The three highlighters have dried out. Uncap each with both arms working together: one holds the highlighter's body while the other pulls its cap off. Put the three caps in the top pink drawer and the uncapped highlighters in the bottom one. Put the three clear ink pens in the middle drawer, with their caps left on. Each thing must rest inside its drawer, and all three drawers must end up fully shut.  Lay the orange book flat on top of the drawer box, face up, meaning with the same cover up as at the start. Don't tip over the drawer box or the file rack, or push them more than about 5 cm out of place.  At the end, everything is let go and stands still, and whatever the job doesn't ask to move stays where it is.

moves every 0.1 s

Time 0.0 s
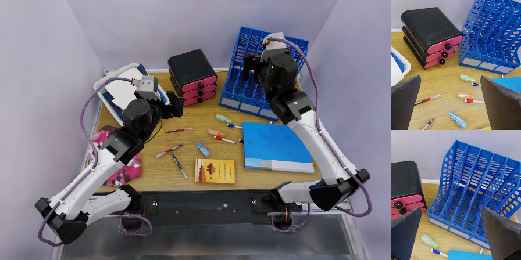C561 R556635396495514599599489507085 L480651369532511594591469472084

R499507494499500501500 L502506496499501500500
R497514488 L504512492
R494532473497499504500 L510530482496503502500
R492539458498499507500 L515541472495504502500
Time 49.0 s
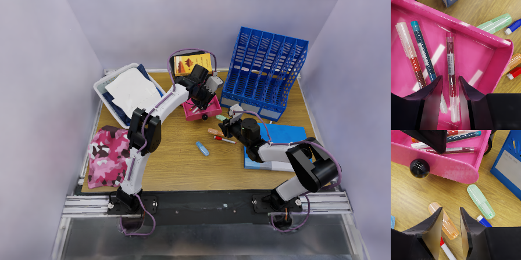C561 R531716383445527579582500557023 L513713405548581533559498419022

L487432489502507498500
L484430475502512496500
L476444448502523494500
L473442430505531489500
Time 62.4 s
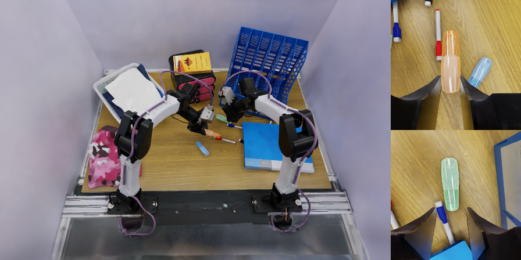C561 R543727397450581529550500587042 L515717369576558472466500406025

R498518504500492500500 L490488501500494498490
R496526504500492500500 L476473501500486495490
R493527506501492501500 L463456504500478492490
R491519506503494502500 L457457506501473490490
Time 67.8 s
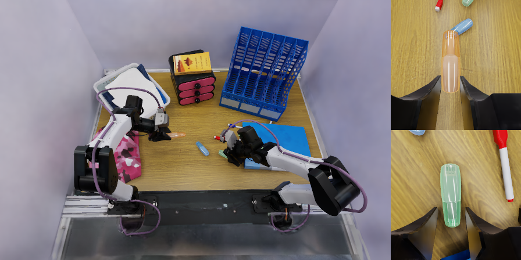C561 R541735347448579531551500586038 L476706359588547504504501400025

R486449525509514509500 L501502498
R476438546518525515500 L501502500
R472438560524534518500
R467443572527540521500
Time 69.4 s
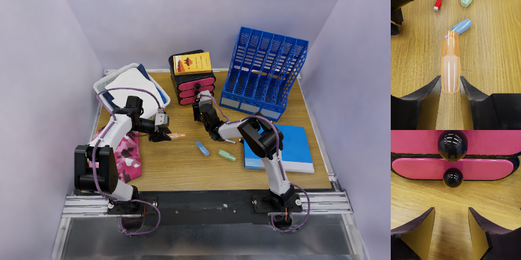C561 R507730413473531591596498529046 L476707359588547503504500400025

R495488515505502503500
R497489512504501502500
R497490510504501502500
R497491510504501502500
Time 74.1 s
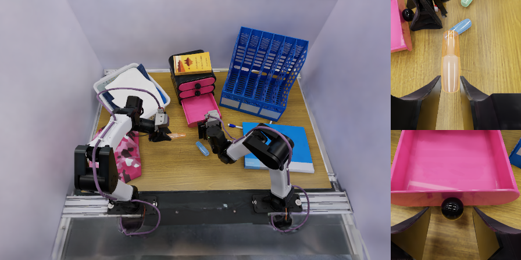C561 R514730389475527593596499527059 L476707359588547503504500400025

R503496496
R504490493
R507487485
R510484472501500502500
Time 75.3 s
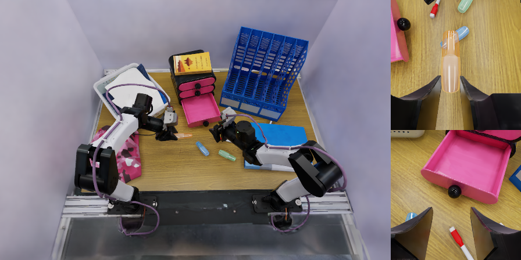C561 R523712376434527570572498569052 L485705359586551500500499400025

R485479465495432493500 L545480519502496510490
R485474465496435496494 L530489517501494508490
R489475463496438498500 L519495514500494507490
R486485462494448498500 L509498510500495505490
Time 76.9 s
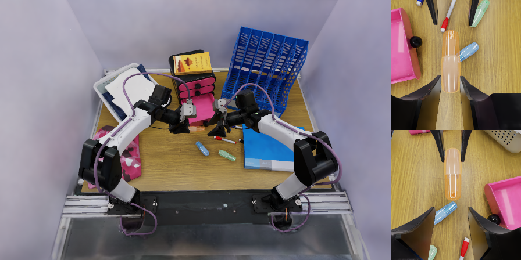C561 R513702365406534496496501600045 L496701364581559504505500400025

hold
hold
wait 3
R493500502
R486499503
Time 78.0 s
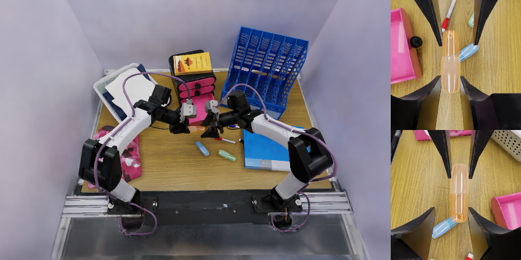C561 R505702363406533491491502600045 L496701364581559504505500400025

R487498510503506500500
R492497510503505500500
R495497510502505500460
R496498509502504500460
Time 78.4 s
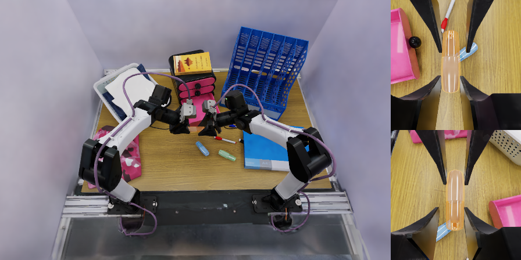C561 R503702364406533494494501600028 L496701364581559503504499400025

R496499507501504500467
R497498505501502500478 L499499503
R497498504501502500478 L500499503
R497498504502502500478 L500499503
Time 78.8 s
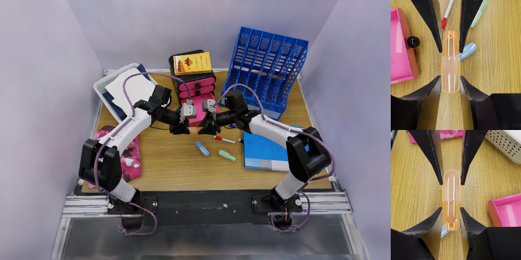C561 R503702364406534495495502600023 L496701363581559503504499400025

R504498504 L493499502
R512498504 L487499502
R525498504 L474500500
R538498503 L464501497
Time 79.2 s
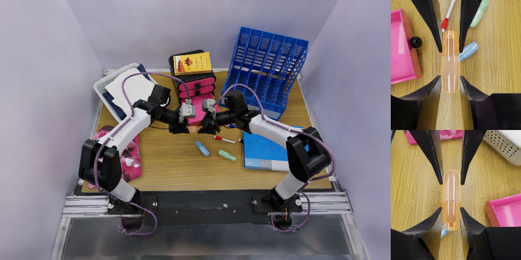C561 R503701365406533495495499600023 L495700364582557503503501400025

R549500500 L455502495
R559504499497501498490 L446507494498498504490
R547504491497499499490 L459509488496500504490
R531506480496495500490 L476509484495504502490
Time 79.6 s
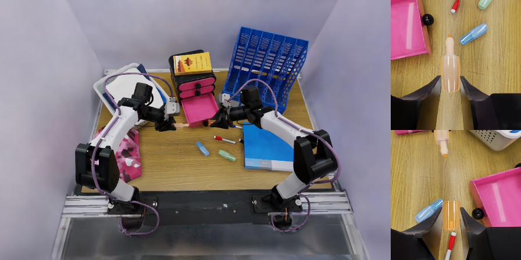C561 R517700372406534503502497600023 L480700367581559509508504400025

R517506476496493500490 L489506483495505501490
R512505478496494501490 L494504486495504500490
R510504480496495501490 L498502489495502499490
R509502483496496501490 L499502490495502498490
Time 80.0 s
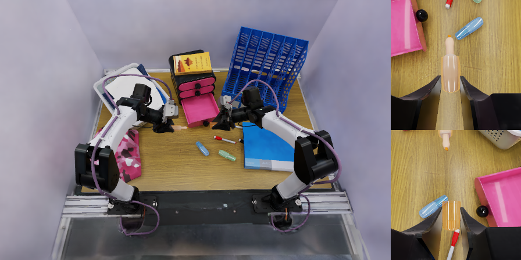C561 R518701369406535499498497600023 L479700365580560506505504400025

R508502484496497501490 L499503491495501498490
R508501485496497501490 L499503491495501498490
R507501486497498501490 L500502492495501498490
R505502489497498501490 L501502493496501499490
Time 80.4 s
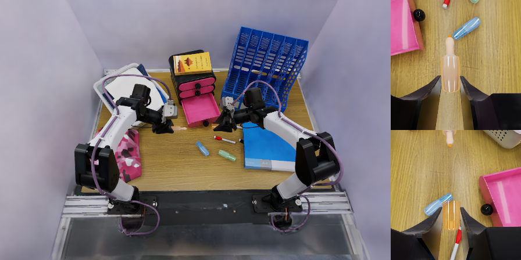C561 R520700367406534497497498600023 L479700364580560505505502400025

R502502493 L501502495497501499490
R500502498 L501502498
R500502500 L500502499
R500502501 L500503500
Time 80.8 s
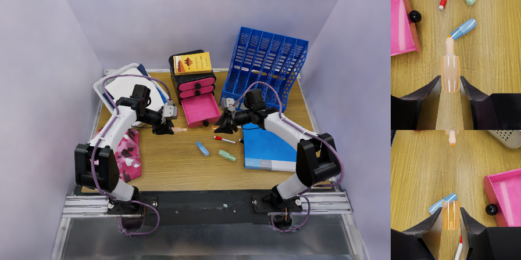C561 R520700365406533495495500600023 L479700363581559503504500400025

R500502502 L500503501
R500502502 L500503501
R500502502 L500503501
R500502502
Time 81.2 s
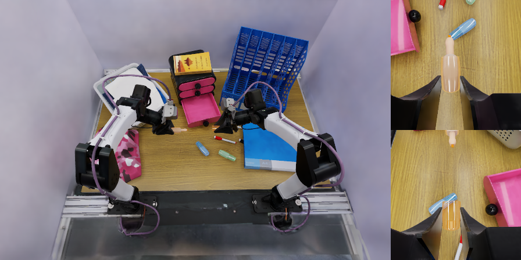C561 R520700365406533495495500600023 L479701363581559502503499400025

R499502501
R499502502
R499502501
R504499497 L507499506503496498490
R508497493 L515498511505493496490
R521491481 L535494525511484490490
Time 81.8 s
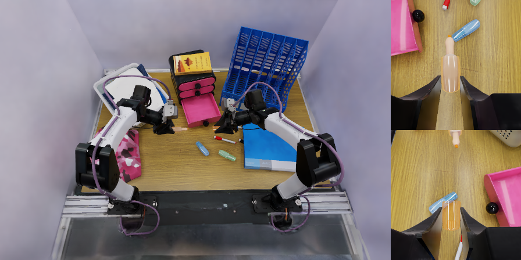C561 R522701365406534496496501600023 L480702364582557506507500400025

R532483469 L553487537518476485490
R540475458 L568480554523468482490
R541471452 L572474571527461479490
R535478453499497501490 L560484591520455484490
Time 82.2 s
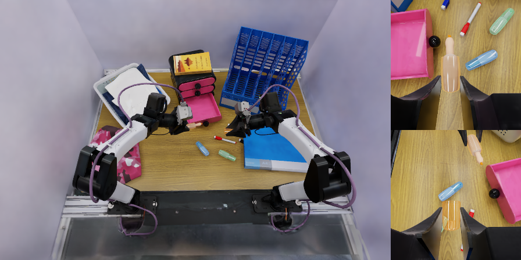C561 R534694357406534500499497600023 L497704372584548527524512404025

R529486455497496500490 L549499601512452489490
R520492463496496500490 L526519605500453497490
R513492471497496501490 L504522603493457504490
R506490480498496502490 L493516591496466503490
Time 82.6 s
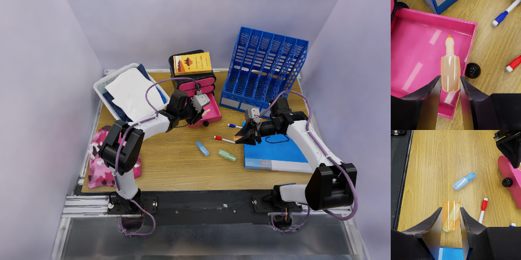C561 R541694349406535498498501600023 L508717397568552551555509417025

R502488487500497502490 L489522575498475503490
R499488492501498502490 L486533551498483502490
R498487495502498502490 L490536537499489502490
R498487497502499502490 L497521526502492500490
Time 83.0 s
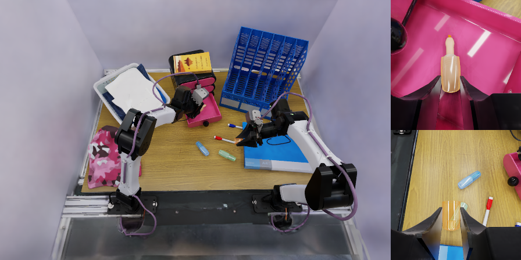C561 R541694347407535496496502600023 L505731410559559555565506424025

R498487497502499502490 L503503525507494498490
R498487498502499502490 L502498518506494499490
R498490499 L500499515505494499490
R499495499 L498499512503494500514
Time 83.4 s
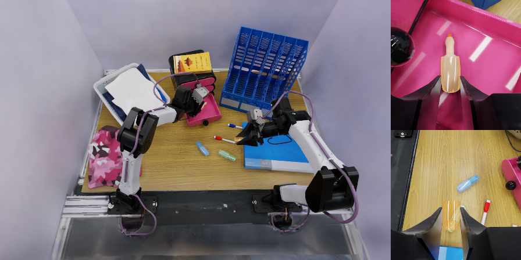C561 R541691346406534496496499600023 L506731413560556558566507425025

L497498511503494500514
L497498510503495500513
L498499509502495500500
L496492504502495500500
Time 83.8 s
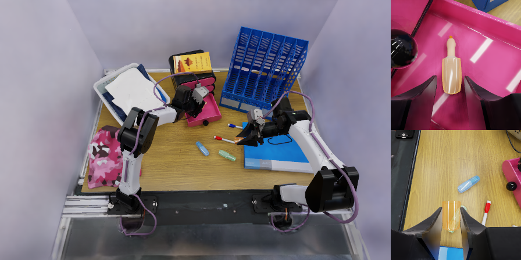C561 R541691346406534496496500600023 L506731414559555559567508426038

L494485498501496501500
L489472491500491499500
L483459486500486497500
L478452489499474493500
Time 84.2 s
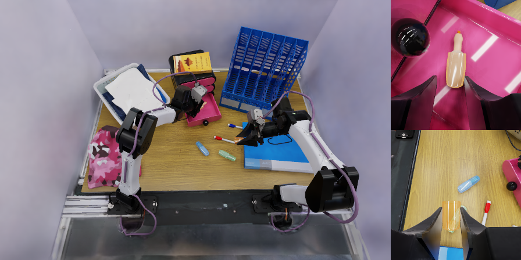C561 R541690346406534496496500600023 L502729413553556564574507433038

L479447497499465488500
L482449503500456485500
L482458503499451484500
L490453495506450487505
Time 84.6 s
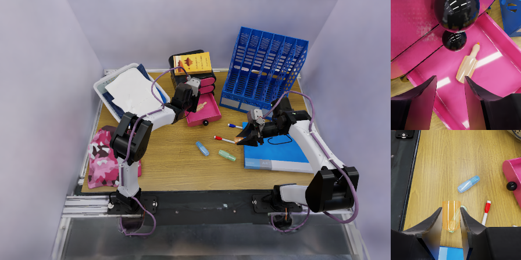C561 R541690346406534496496500600023 L498720414531554579594498465039

L497438489515450491505
L506425487523455496508
L510418487528461498505
L504429503525468499500
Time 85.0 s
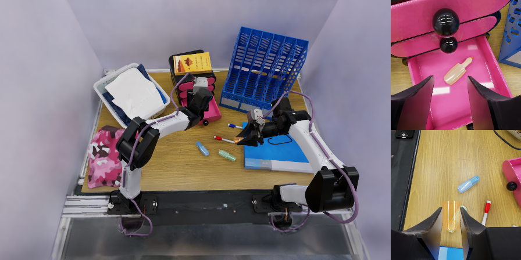C561 R541690346406534496496500600023 L505708410501540592600500499047

L497445516520474500500
L493463523514481500500
L493483521508488501500
L492493511504493502500
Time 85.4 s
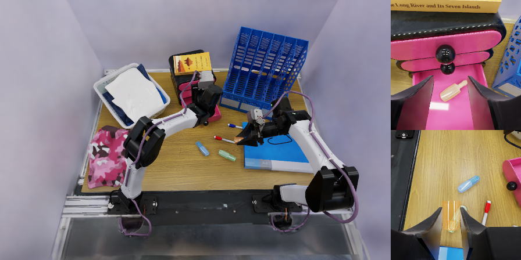C561 R541691346406534496496500600023 L507699414487528595599499514047

L493490506503495501500
L493483504504496499500
L495481503504497499500
L495484502503497499500
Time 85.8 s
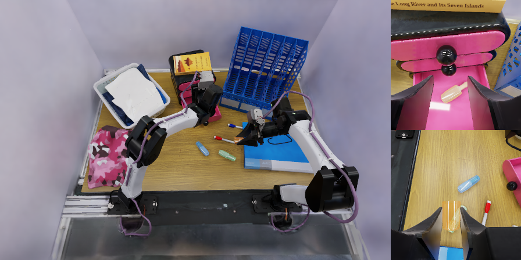C561 R541691346406534496496500600023 L507700415485528595599500516047

L495485502503498499500
L495486502503498499500
L496490501
L497490500
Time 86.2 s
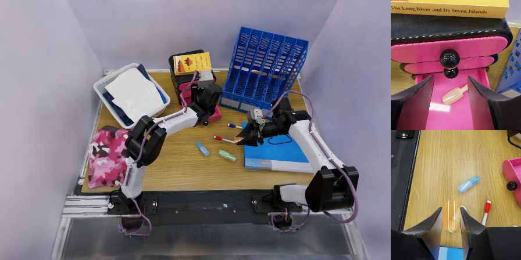C561 R541691346406534496496500600023 L505699416483527595598500518047

L499491500
L500491499
L500491499
L500492499
